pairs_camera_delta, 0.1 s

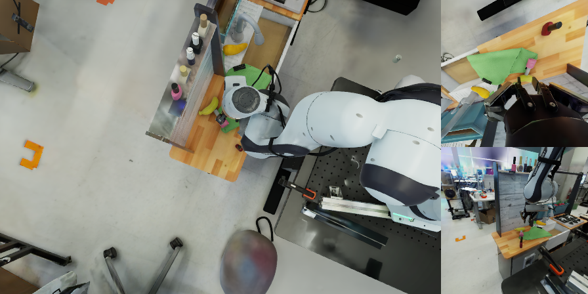R 28 -137 1133, -11 -5 99, -67 74 -3, 32. Camera 1259, 0 -5 -100

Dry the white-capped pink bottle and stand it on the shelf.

position x=-39 y=+2 z=+10 rotation rx=-0.7 ry=+3.7 rz=+14.9 grip=-1
